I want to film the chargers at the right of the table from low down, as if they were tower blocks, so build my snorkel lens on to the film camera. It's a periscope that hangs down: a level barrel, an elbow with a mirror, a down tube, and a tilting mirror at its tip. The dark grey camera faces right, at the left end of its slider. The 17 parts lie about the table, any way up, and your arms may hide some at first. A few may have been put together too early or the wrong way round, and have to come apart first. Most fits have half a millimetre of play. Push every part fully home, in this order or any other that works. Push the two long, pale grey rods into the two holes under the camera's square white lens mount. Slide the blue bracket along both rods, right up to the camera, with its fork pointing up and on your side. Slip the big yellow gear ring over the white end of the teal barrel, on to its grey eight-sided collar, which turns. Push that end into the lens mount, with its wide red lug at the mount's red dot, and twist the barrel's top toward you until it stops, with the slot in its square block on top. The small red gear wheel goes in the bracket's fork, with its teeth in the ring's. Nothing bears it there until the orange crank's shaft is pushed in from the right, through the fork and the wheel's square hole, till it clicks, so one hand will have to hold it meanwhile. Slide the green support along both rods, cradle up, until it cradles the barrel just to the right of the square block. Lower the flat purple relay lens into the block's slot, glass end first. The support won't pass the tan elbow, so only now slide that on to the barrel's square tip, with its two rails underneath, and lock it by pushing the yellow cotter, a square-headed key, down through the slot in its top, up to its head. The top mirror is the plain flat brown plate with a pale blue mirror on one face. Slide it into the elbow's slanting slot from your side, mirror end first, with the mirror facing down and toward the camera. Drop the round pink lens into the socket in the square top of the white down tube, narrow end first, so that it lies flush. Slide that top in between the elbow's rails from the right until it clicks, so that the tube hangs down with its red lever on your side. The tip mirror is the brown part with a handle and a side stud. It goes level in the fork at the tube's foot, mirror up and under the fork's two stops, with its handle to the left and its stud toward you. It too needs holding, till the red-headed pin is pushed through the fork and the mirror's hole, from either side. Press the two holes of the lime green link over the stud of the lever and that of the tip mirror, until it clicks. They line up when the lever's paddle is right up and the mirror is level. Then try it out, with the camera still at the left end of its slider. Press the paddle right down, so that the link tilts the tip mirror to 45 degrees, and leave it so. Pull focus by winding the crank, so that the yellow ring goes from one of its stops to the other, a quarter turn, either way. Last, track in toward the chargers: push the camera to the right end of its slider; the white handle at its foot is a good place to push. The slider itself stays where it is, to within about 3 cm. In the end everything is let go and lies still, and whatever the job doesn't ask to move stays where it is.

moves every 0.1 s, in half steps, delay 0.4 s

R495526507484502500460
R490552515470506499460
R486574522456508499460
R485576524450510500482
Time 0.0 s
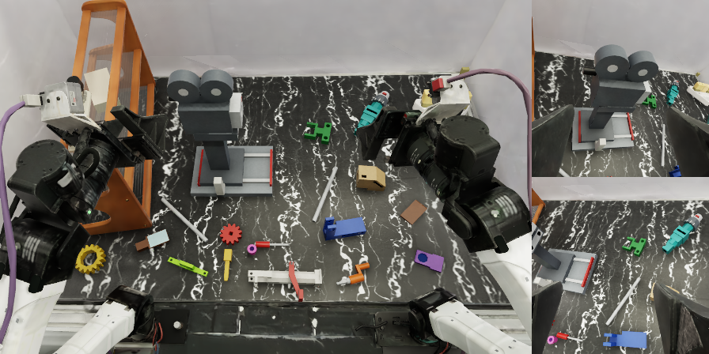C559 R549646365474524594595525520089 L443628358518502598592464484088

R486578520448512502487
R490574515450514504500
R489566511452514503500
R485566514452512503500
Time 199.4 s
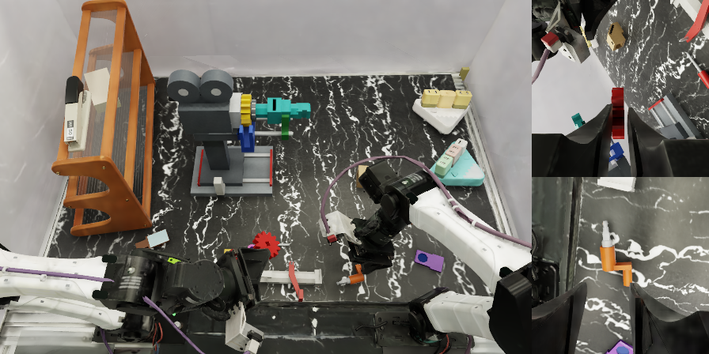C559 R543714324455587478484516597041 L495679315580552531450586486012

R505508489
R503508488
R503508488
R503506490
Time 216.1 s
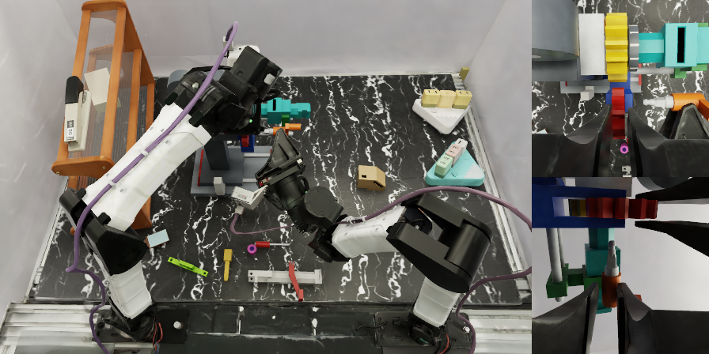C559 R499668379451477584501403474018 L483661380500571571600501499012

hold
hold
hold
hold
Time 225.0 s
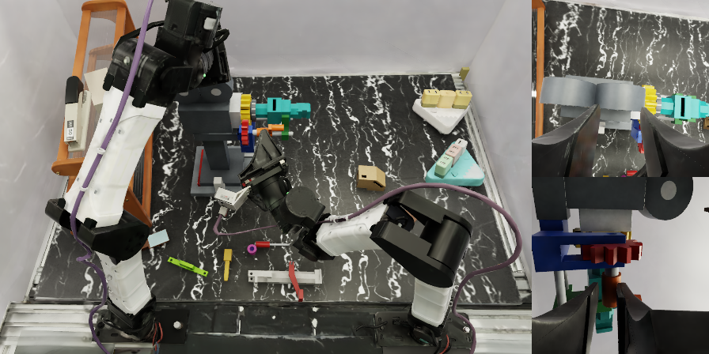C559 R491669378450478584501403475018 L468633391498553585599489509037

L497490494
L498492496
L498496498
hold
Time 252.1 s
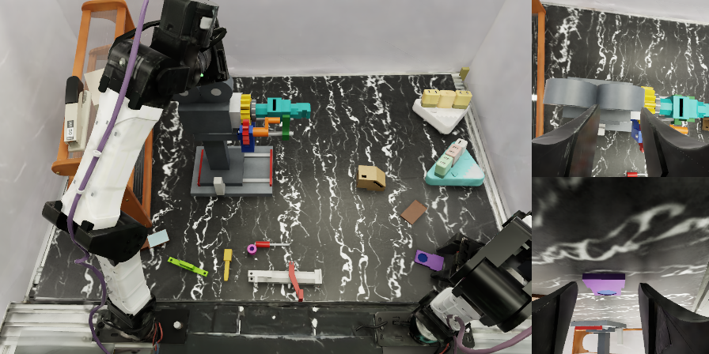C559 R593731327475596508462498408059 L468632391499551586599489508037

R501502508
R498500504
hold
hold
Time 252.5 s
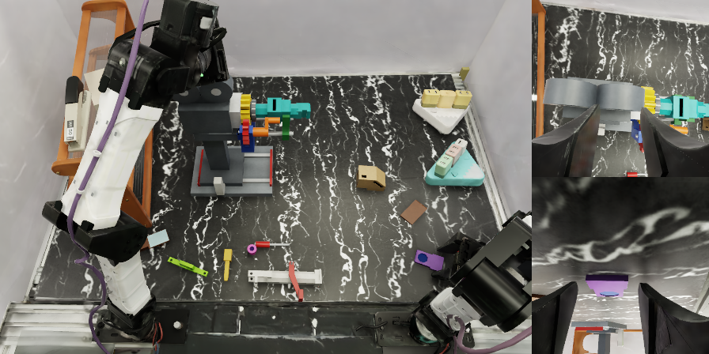C559 R593731327476597509462499408059 L468632391499551586599489508037

hold
hold
R500500498500500500460
R500500498500500500460
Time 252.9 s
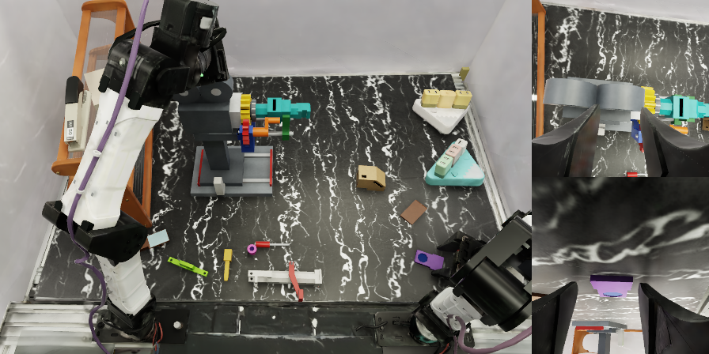C559 R594731329476597510462500408059 L468632391499551586599489508037

R500500498500500500460
R500500500500500500464
R500500500500500500464
R500500500500500500464
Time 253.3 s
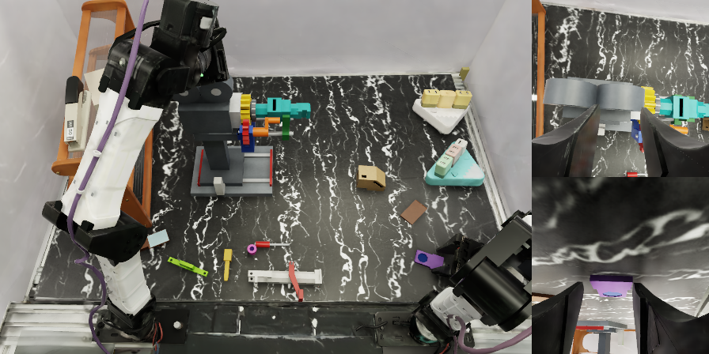C559 R593731328476597510462500408042 L468632391499551586599489508037

hold
hold
hold
hold
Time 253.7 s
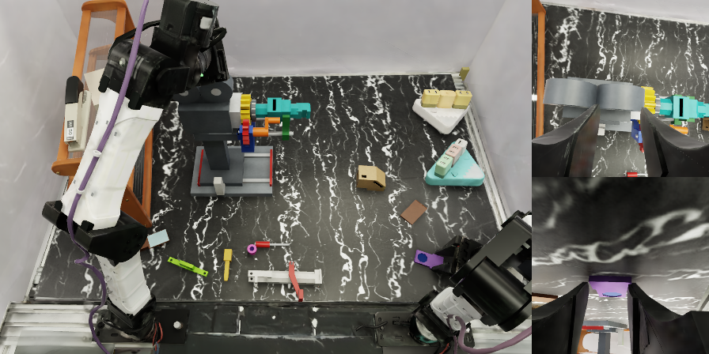C559 R593731328476596510462500408037 L468632391499551586599489508037

R500486500
R498472500
R498440500
R500412502
R493404525514490502490
R476414541525482507490
R457428551532472515490
R456430557536466514490
R463426563541464509490
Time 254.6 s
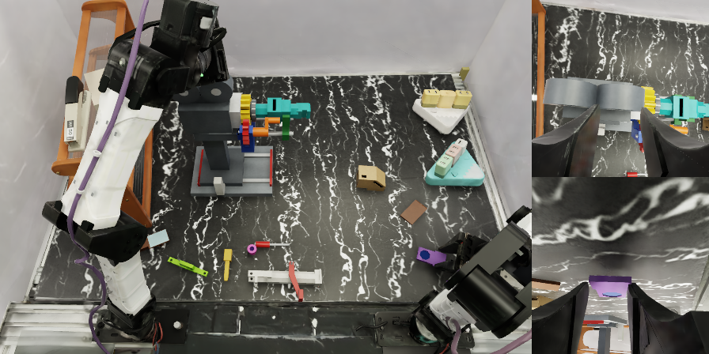C559 R594724329477597511462501407037 L468632391499551586599489508037

R467422566545462507490
R467422564545462505490
R467420562545460503490
R467420560544460501490
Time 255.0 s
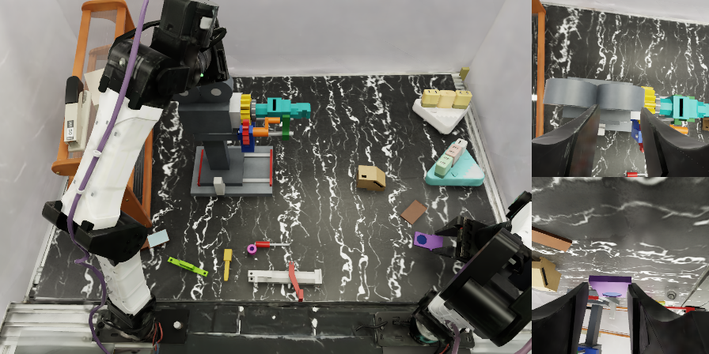C559 R589715336470593520474512404037 L468632391499551586599489508037

R466420558544460501490
R466422554544460499490
R464422552542458499490
R461422551542458499490
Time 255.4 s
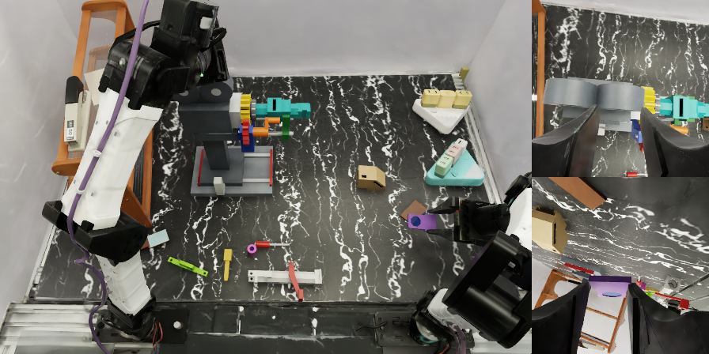C559 R584706345464588531491530405037 L468632391499551586599489508037

R461422549542458497490
R461424547542458497490
R461424543542458497490
R459424543544456497490
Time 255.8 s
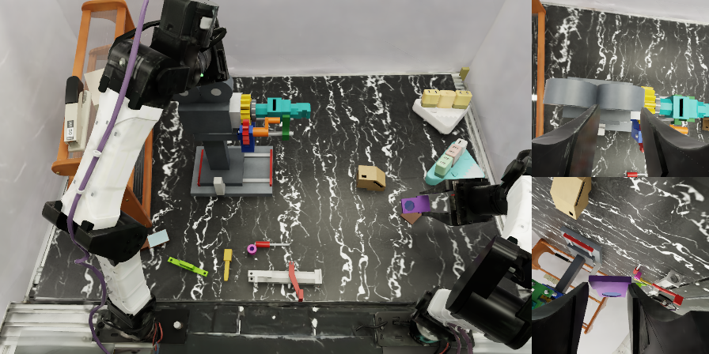C559 R580698351459583538508545411037 L468632391499551586599489508037

R456424541544456497490
R454424537544456497490
R454422537544456497490
R454424535544456497490
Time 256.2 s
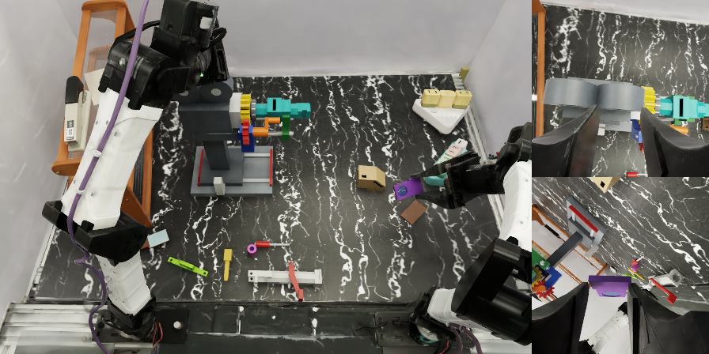C559 R573687358451576544528561426037 L468632391499551586599489508037

R451424534544456497490
R451426530544456499490
R449426528544456499490
R464444522534468500490
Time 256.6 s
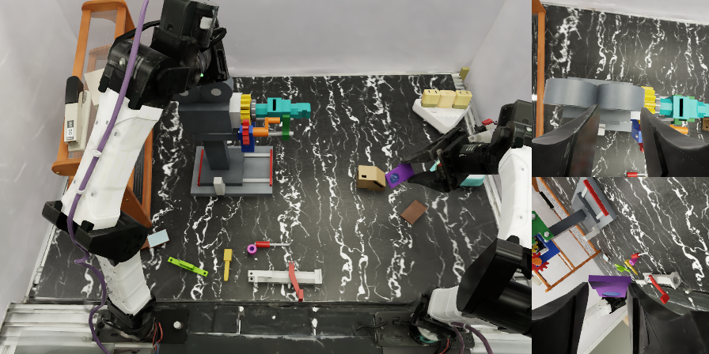C559 R568679362445570545542570442037 L468632391499551586599489508037

R479460514524480501490
R491476509514488502490
R497480508512492503490
R497478508510494503490
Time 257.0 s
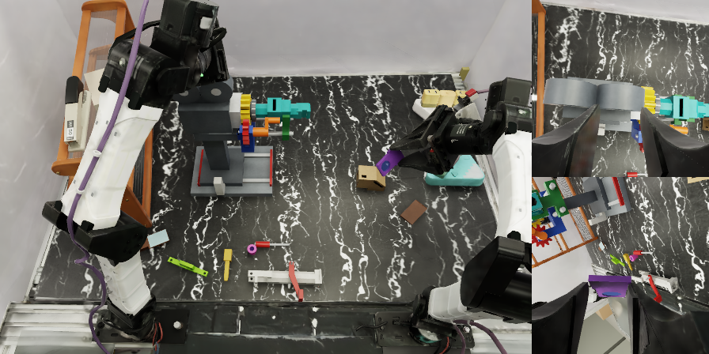C559 R560670367436563545554578467037 L468632391499551586599489508037

R497478508512494503490
R497480508510496503490
R499488506506498501490
R501494506
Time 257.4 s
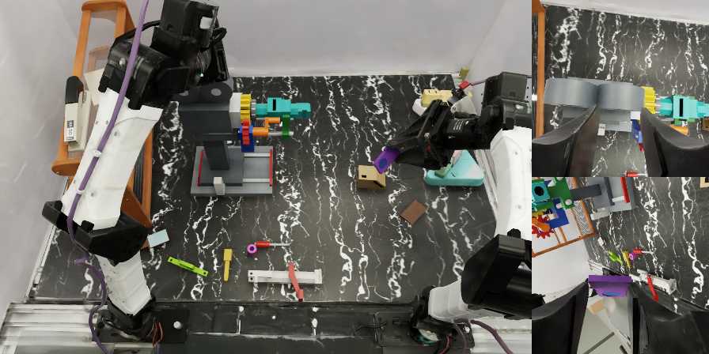C559 R558669367434562544555579473037 L468632391499551586599489508037

R501496506
R500498504
hold
hold
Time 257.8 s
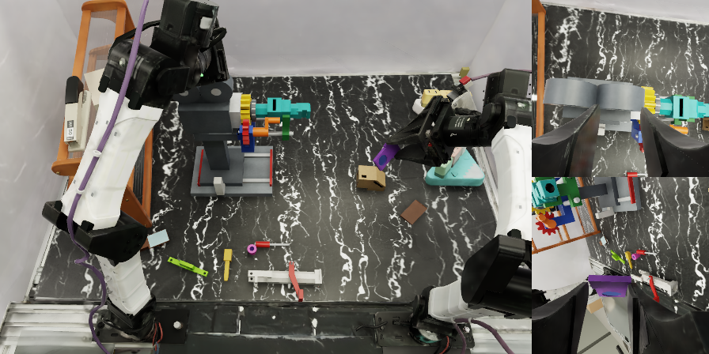C559 R558666368433559544555580477037 L468632391499551586599489508037

R485484508512488499490
R469468514522476498490
R456456519532466496490
R448454518536462496490
R447458516536462496490
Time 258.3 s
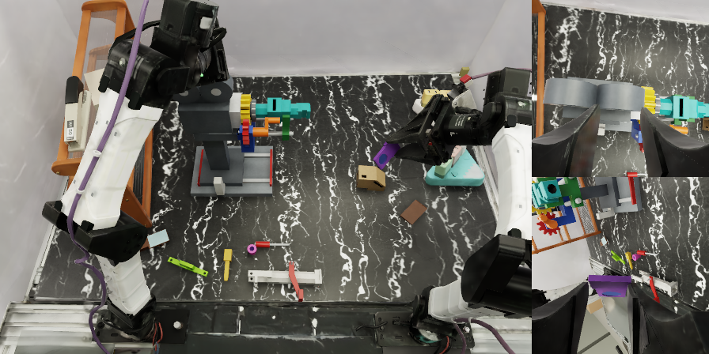C559 R558666368432559545555580478037 L468632391499551586599489508037

R449458516538460496490
R450460518538460498490
R450464518540460497490
R447470516538462498490
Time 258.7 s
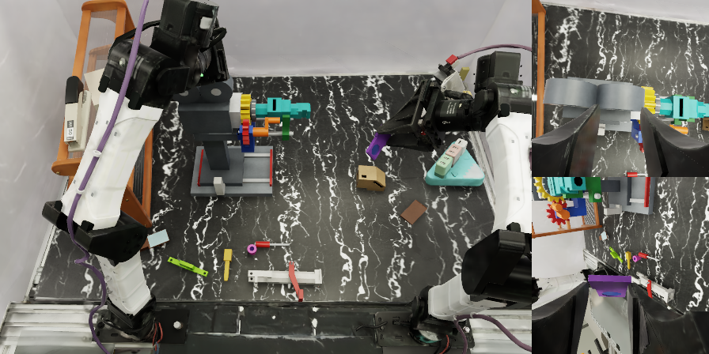C559 R551659371427554542558581498037 L468632391499551586599489508037

R447470516540462497490
R446472520542462499490
R446474522542462499490
R446478524542462499490
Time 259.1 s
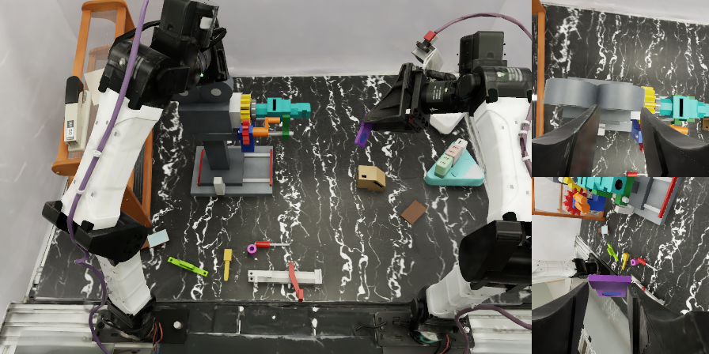C559 R543653375420548536557578524037 L468632391499551586599489508037

R444480524544464499490
R444484524544464499490
R442486525546466501490
R441488527546466501490
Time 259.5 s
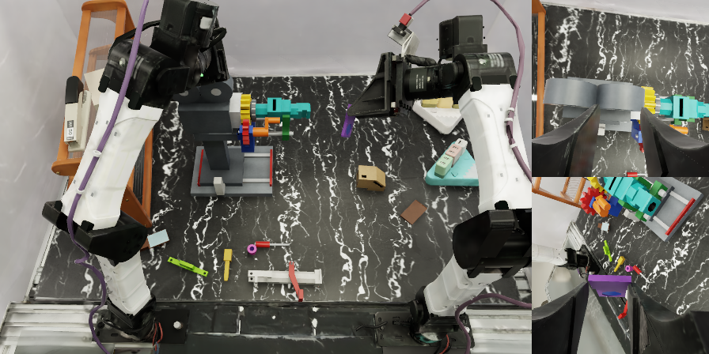C559 R536649377415543530552572546037 L468632391499551586599489508037

R441490529548466501490
R439492531549468503490
R439494531549468503490
R439498531549470505490
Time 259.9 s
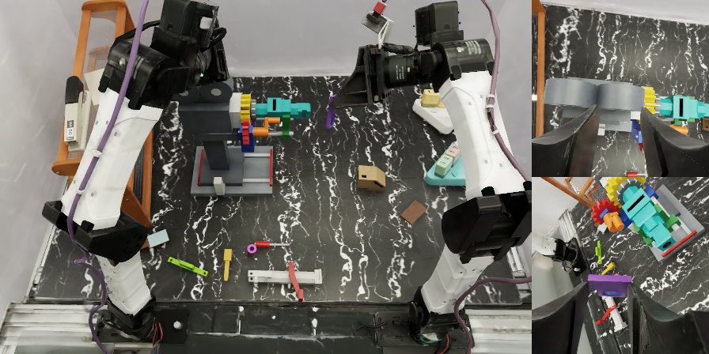C559 R526646382410537521540558570037 L468632391499551586599489508037

R435496531551470504490
R437498529549472505490
R445498526545476505490
R452498524539480504490
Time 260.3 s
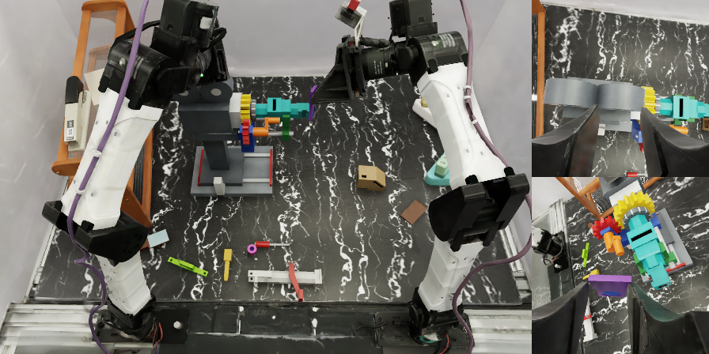C559 R517646386407533514528544585037 L468632391499551586599489508037

R472498515528488503490
R475496513525490503490
R479498508520492502490
R477500509518492502490
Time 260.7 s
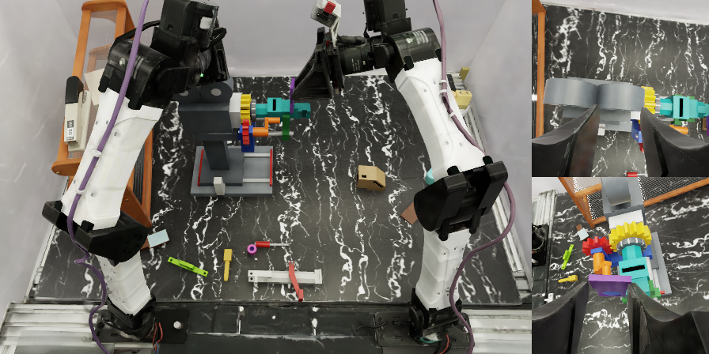C559 R507646390405529507514524596037 L468632391499551586599489508037

R475504509516492502490
R477504511514492502490
R479502510514492502490
R479502510514492502490
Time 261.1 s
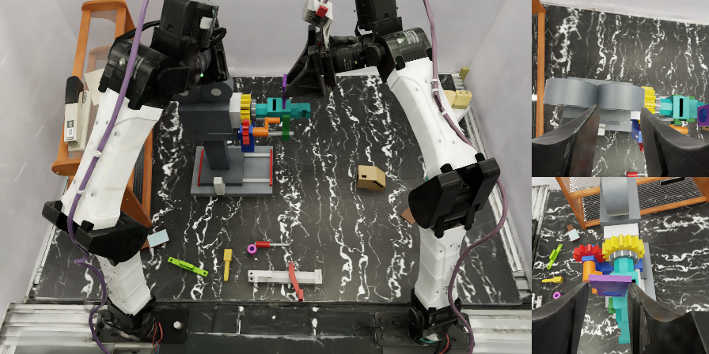C559 R503646392404527504508511599037 L468632391499551586599489508037

R483502506512494501490
R488500503508496501490
R494500501
hold
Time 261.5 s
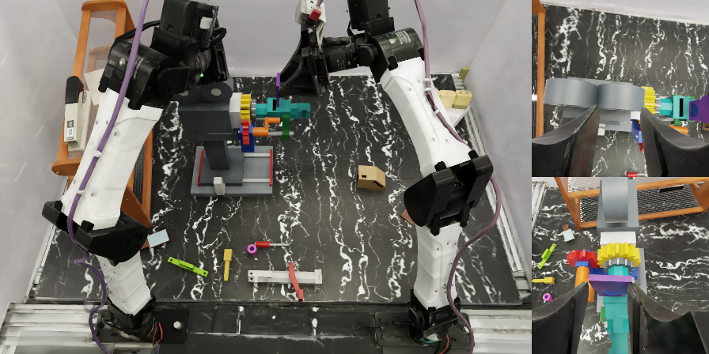C559 R500646393403526502504505600037 L468632391499551586599489508037

hold
hold
hold
hold
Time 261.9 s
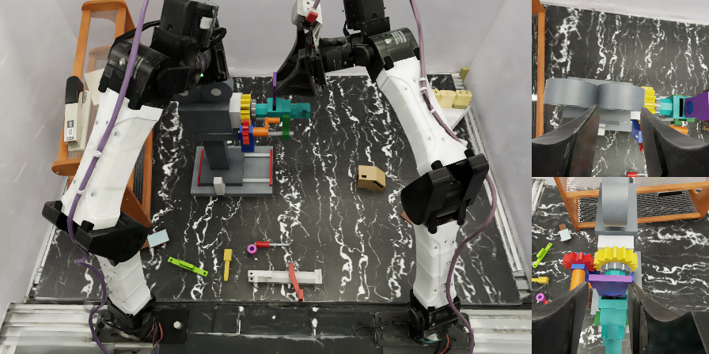C559 R499646394403525501502502600037 L468632391499551586599489508037

hold
R498504498
hold
hold
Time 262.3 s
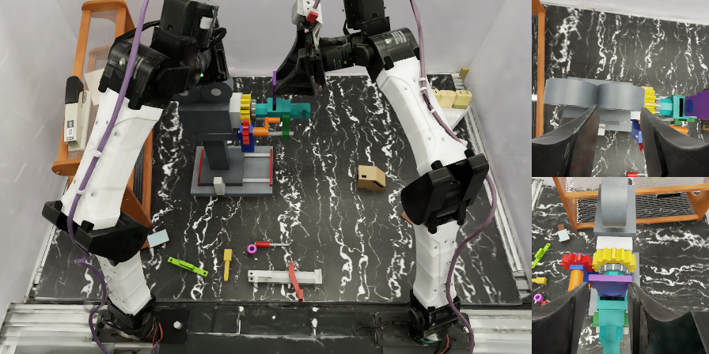C559 R499646394403525501502500600037 L468632391499551586599489508037

hold
hold
hold
hold
